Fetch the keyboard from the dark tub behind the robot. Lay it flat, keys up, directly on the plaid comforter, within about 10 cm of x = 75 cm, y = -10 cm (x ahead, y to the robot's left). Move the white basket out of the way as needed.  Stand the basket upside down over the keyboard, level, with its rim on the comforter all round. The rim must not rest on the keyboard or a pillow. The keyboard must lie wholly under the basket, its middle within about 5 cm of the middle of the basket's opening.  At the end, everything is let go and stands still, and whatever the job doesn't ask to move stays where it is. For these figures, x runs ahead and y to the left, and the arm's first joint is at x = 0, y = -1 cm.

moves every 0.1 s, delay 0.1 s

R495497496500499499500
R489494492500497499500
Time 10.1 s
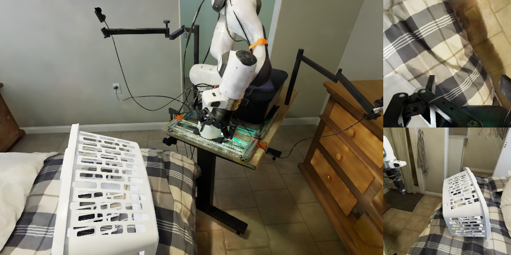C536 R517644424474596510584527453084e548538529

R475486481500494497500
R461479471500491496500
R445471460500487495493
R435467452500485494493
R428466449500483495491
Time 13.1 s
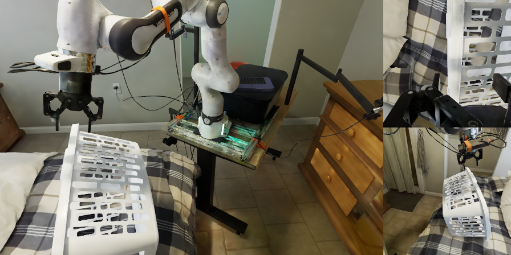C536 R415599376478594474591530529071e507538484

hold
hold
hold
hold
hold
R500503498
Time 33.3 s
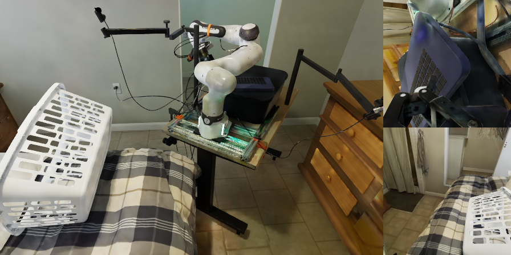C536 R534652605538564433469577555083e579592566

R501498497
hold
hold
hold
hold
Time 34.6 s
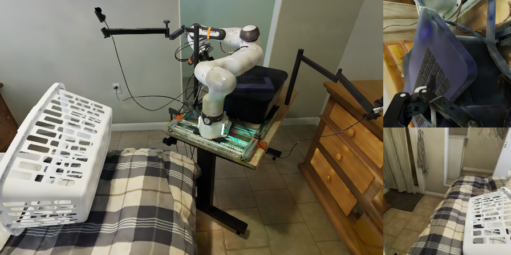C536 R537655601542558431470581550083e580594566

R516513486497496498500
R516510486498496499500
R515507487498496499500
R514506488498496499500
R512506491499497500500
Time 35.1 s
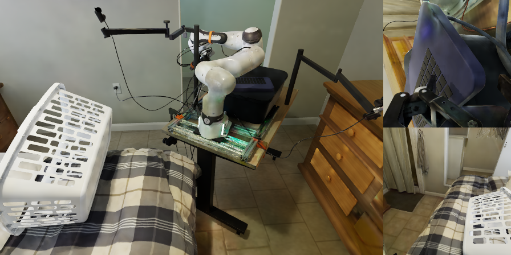C536 R541659596546555430470584546083e583596563

R510505494499497500500
R507505497499497500460
R506504499499498500460
R505504501499498501460
R505504501499498501460
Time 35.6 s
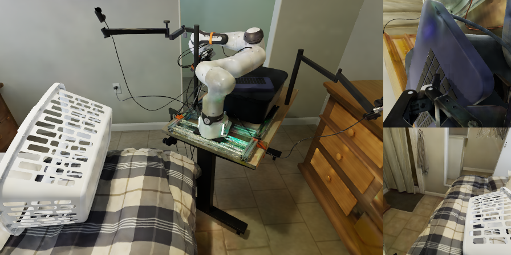C536 R543659593547554431470584545067e584596562

R505504502499498501460
R504503501499499500460
R503503501500499500460
R503503501500499500460
R503503501500499500460
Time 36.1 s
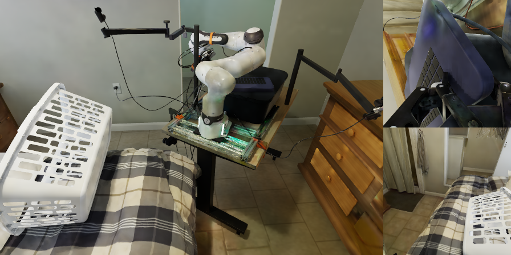C536 R543660594548554431469584545051e585596562

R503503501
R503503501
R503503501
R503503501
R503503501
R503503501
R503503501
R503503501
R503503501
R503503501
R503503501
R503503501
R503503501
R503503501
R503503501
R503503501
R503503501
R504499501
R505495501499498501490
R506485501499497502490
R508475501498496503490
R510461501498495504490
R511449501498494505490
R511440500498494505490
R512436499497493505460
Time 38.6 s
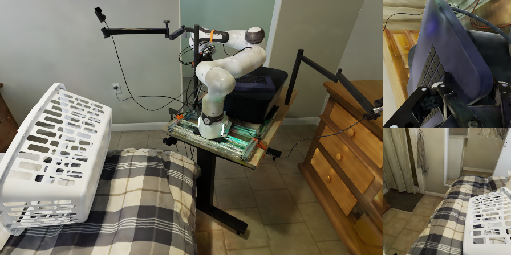C536 R545653594548555432465583543047e585594560

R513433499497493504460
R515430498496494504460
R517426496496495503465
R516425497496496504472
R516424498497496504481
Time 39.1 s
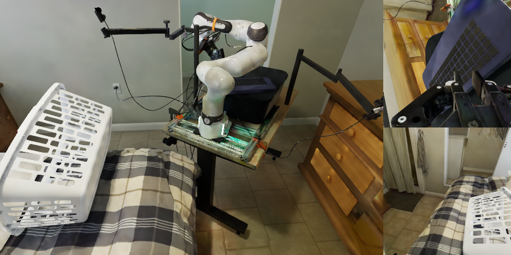C536 R551632594551556435456582536015e586587556

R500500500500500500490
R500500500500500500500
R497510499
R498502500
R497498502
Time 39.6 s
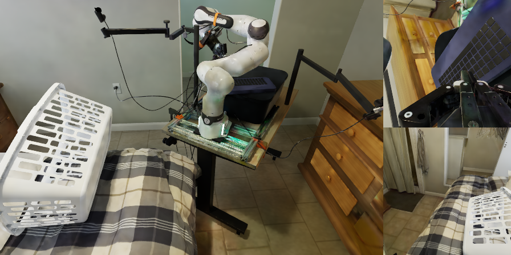C536 R554625593552556436454582533000e586584554

R497497502e500503502
R497497502e500503502
R495499502501501500514
R492501503501502500505
R485505504502504499517
R479509505502506498509
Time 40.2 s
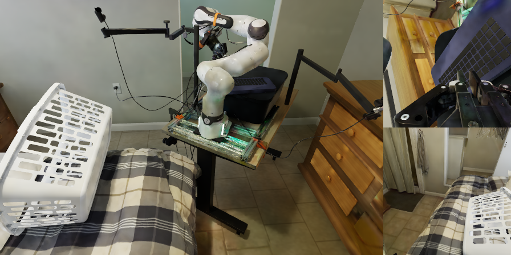C536 R554625594553556436454582534009e585584555

R471513505501508497531
R466516505500510496523
R463517505500512496538e479494519
R462516506500513496532e477492519
R464514505500513495540
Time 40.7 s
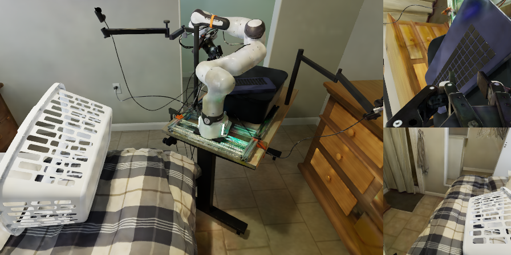C536 R545632595550556434458583538037e582585559

R466511505500513494533
R471513503500513494533
R474515501500512494525
R481519497500512495518
R486523494500511495509
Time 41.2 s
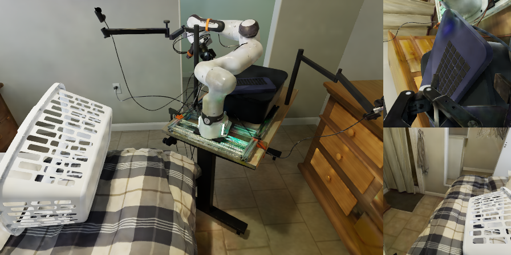C536 R535640596545554429467584543079e577586565

R490523492500511496500
R491523491500510496500
R491517490500508497500
R492513491500507498500
R492507492500505499500
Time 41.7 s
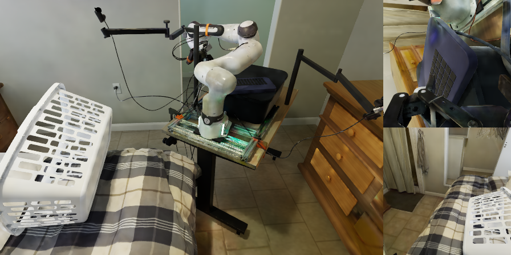C536 R534649596541553426474585546084e577588565

R492503493500505499500
R493501493500504499500
R493500494499504500500
R493500494499504500500
R493500494499504500500
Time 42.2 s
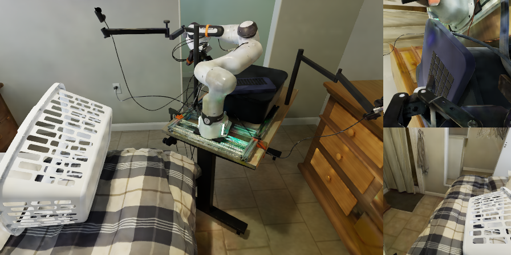C536 R533650595541552425475585546084e577588565

R495500495500503500500
R497500496
R499500498
hold
hold
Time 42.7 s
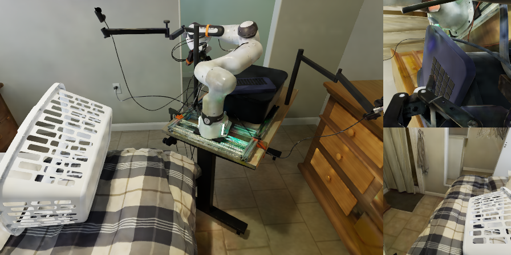C536 R532651594539552424476585547084e578588565

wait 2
R501501499499499499500
R502503498
R505507495497498498500
R507511492496497498500
R510515489494496497500
R512518487494495497500
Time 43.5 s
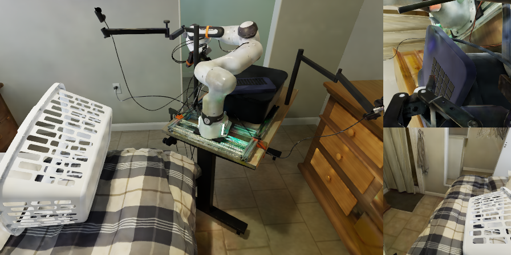C536 R532652592540550423477587544084e578589565

R513517487494494497500
R513515487495493498500
R514512488496493498500e509517499
R515509489498494499500e511516496
R515506490498494499500
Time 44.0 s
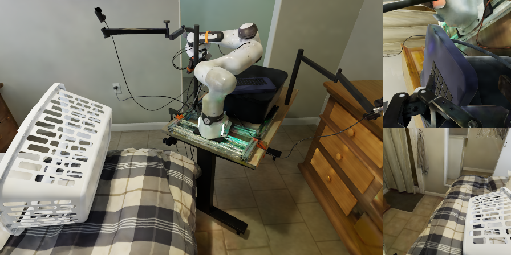C536 R535657586544543421479590538084e579591565

R515505491499495499500
R513503494500496499500
R510502497500496499500
R508502500500496500460
R506501502501496500460
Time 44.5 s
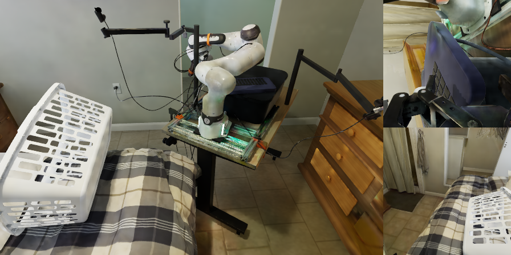C536 R538659582546541422478591535083e582592563

R505501504501496500460
R505501504501497500460
R505500505501497500460
R505500505501497500460
R504500504500497500460
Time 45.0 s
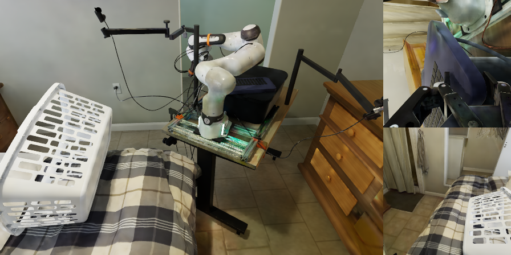C536 R539659581547541422478591535044e582593563

R503502504500498500460
R503502504500498501460
R503502504501499501460
R503502504
R503501504
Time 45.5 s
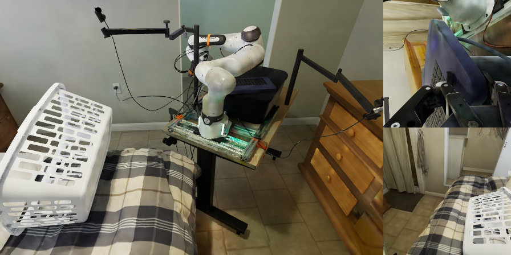C536 R539659581548541423478591535041e583594563

R503501504
R503501504
R503501504
R503501504
R503501504
R503501504
R503501504
R503501504
R503501504
R503501504
R503501504
R503501504
R503501504
R503501504
R503501504
R503498504
R503495504500499502490
R505487504500498503490
R506480503499497504490
R507470503499495506490
R508462501498495507490
R509457500497494507490
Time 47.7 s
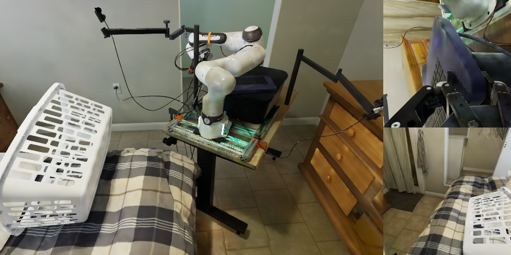C536 R540655583549544425475590536039e584594562

R509455497496494507462
R508454496495494507462
R508452495495494507463
R509447495495494507490
R511442495495494507490
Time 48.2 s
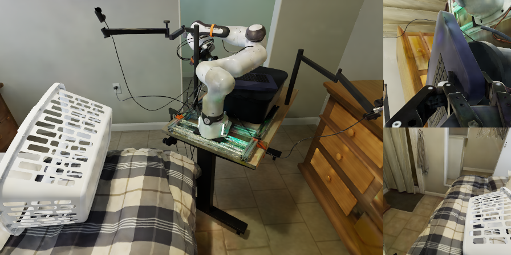C536 R543642584550548428465587534036e586591558

R514435496495494508490
R515429497494494508466
R516425497494494508467
R515423498494493508468
R514422498494493509469
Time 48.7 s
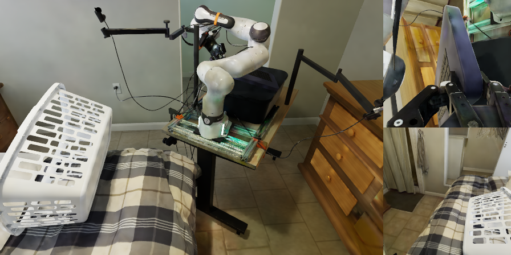C536 R551622584551551431454584528030e588587554

R511421498495493509471
R506426499495494509473
R501430500496495508474e480459494
R497441500496496506474e479459495
R496449499495497502474
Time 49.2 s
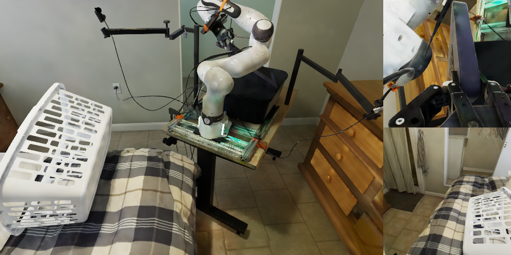C536 R559601584550557434441578522026e588582551

R494460497496498499490
R492468496496499497490
R492473496496499496490
R492475496496499495490
R492476496496499495490
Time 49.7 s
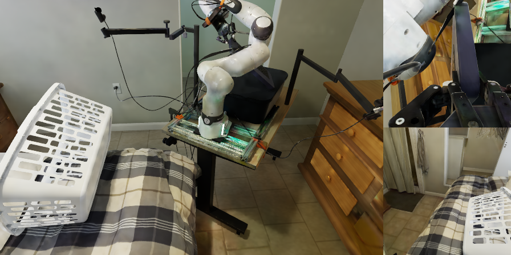C536 R560596585548558435438575521026e586579550

R492476496496499495490
R491477496497500495490
R492480497498500495490
R495484497499501494490
R498488497500501494490
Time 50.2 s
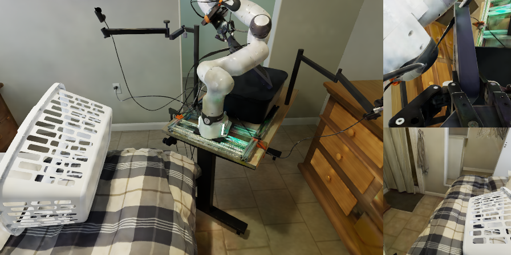C536 R558592584549557434437575518026e584576551

R501491497500501495490
R502495497500500497490
R503498498
R503501498
R503503499
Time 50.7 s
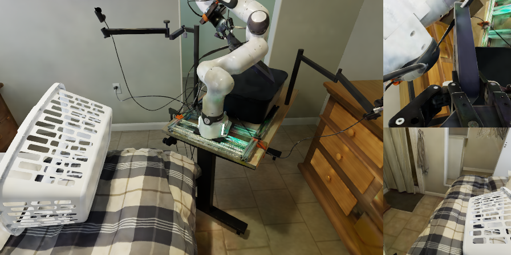C536 R557589584551554433441579518026e582572550

R503503499
R502503499
R501503499
R500503500
R500503500
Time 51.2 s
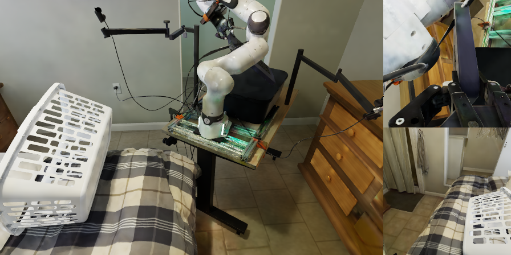C536 R558589584551554433441579518026e582572550

R500503500
R500503500
R500503500
R499502500
hold
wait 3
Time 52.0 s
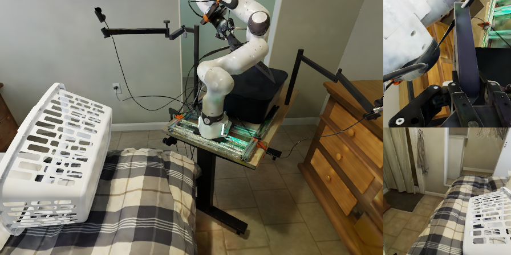C536 R558590584551554433440578517026e583573550

hold
hold
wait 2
R502501499500503499490e500499498
R508500496497509499490e502494491
R518499490494518500490e504486480
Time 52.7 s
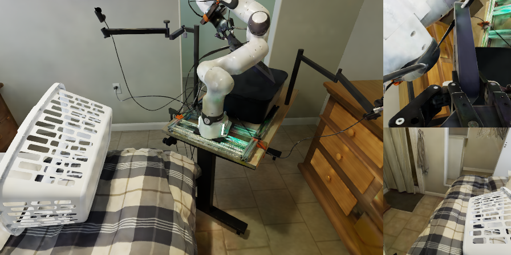C536 R558589583551554433441578518026e583573549

R529497482490530501490e504475466
R540493474488544502490e502463451
R548487466489556502490e496452439
R555480460492567501490e487443431
R560472456497576499490e475437427
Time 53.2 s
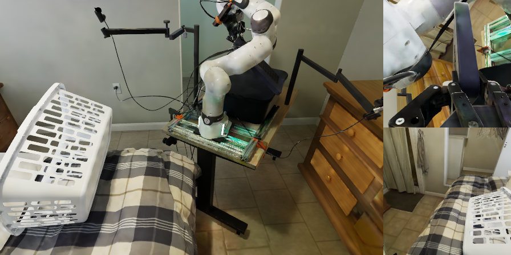C536 R571591575518545412448580530026e586568537

R565464452504583495490e461435429
R569456448510587490490e449435434
R573448441515587483490e438438443
R573439433518585475490e430443455
R570431425518579467490e426449467
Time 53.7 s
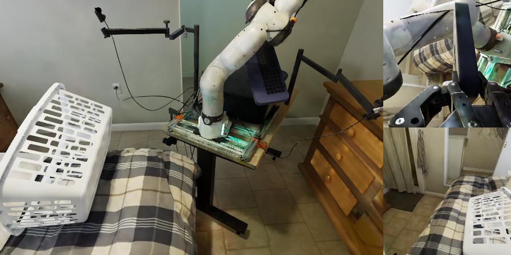C536 R598581554434549443504578562026e579552511

R562424419516572461490e426457480
R550421417512563458490e430464491
R536423420508554459490e437472500
R525430429504544462490e447479505
R517444443502533468490e460486506
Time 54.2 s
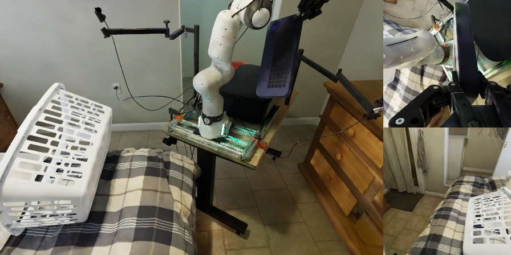C536 R617553523445582514581549533026e557538501

R514463460501522477490e474492505
R514482476501512485490e487496502
R516495486502506491490
R518501489503503494490
R519503489503502495490
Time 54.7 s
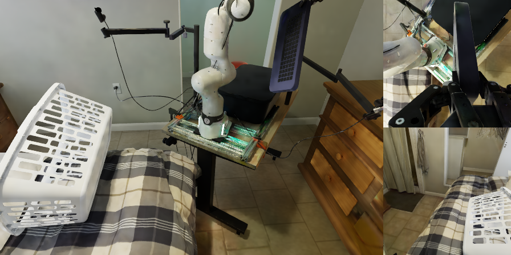C536 R616540513467592523594531512026e547535504

R518503489503502495490
R518503489503502495490
R516502490503502496490
R511501492503501497490
R506500495
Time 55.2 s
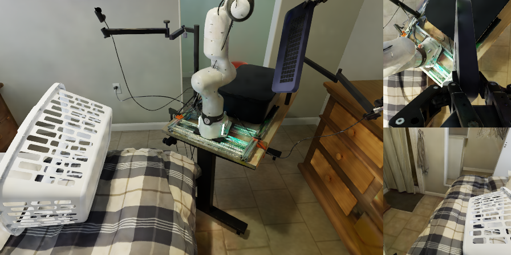C536 R620541511470592525596528511026e547535503

R502499499
R499498502
R498498503
R498498502
R498498501
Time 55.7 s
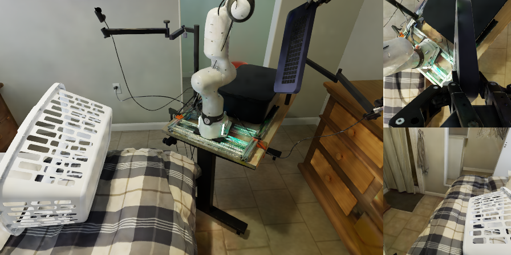C536 R621541510471592527596527511026e547535502

R499499501
hold
hold
hold
hold
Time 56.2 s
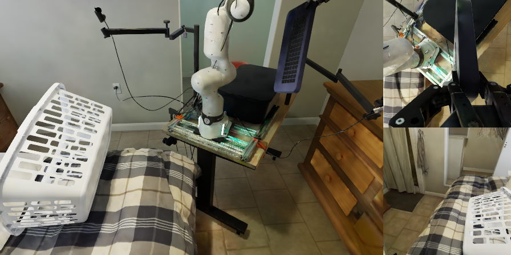C536 R621541510472592527596526511026e547535502

hold
R499505493499500502490
R498509486500500504490
R495521470500501508490
R491532454500502512490
R485545436500503516490
R480552426501503519490
R473555422501504520490
R467555424501504521490
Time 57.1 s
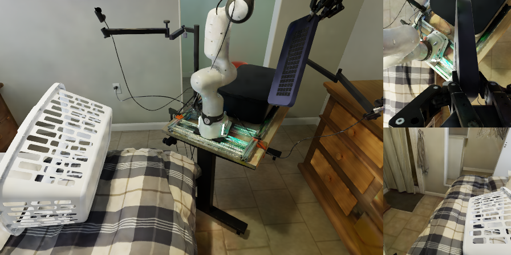C536 R619553492462588528592538508026e547535499

R460554427501504520490
R456552430500504519490
R452550433499504518490
R449549434498504517490
R444548437498503516490
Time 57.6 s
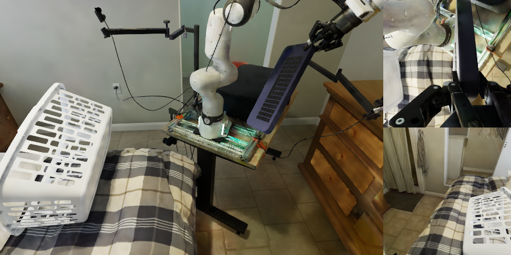C536 R607572463446578532583556503026e547536491

R441547439498502516490
R436545441498501515490
R433544443498501515490
R429542446497500515490
R426541448497499515490
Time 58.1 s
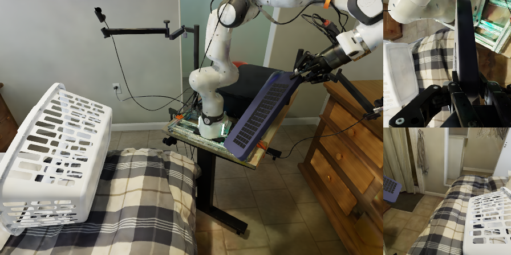C536 R588591437438571534575566497026e545537487

R424540451497497515490
R422539454497495515490
R421539456497493515490
R419538458497492516490
R418538461497491516490
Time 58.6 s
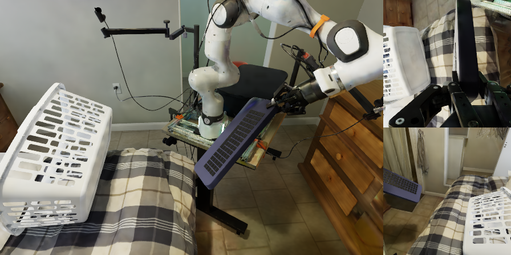C536 R564608416431565530567574495026e541537484

R417537462498489516490
R416537464498488515490
R416535465498486515490
R415534467498485515490
R414533469498484514490
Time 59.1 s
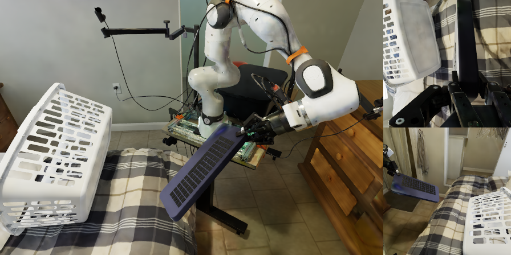C536 R536626400421558521559581497026e538537480

R414532472499483513490
R413531473499482512490
R413529477499481511490
R413528479500480511490
R414526483500479510490
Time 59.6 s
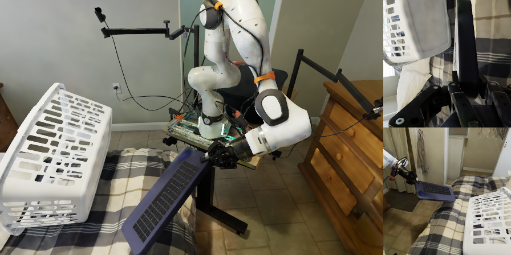C536 R504643387415552505552585504026e532538477

R415525486501479509490
R418523491501479509490
R421521495501480509490
R426518499502480510490
R431515501504480511490
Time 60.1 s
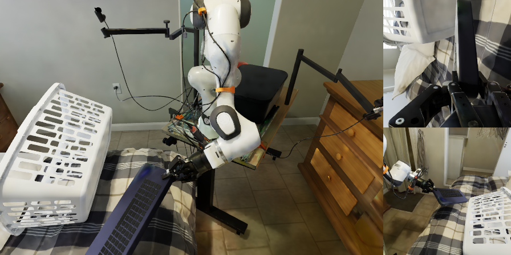C536 R471656382413547486544588516026e524539474

R442511502504481512490
R451508503504483512490
R467503501503486510490
R479500500502488509490
R492495497501491506490
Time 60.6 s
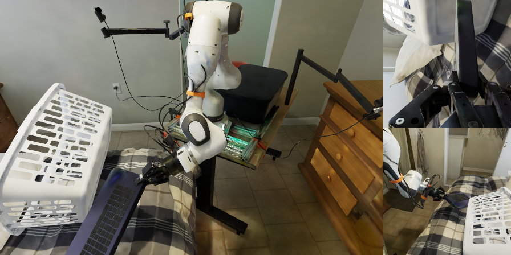C536 R448663384412539473531590530026e517541470

R500492496499494505490
R503490497498495504490
R504489497498496504490
R504489497498496503490
R504490497498496503490
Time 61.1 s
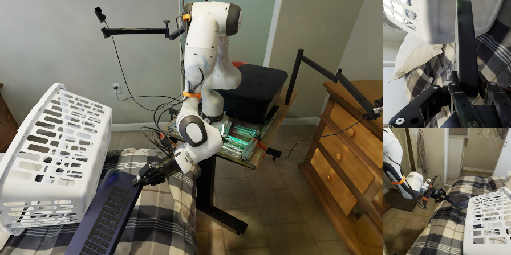C536 R446664383412538471528590533026e516542469

R503490498498497503490
R503491500498498503490
R502492503
R502492503
R501494503
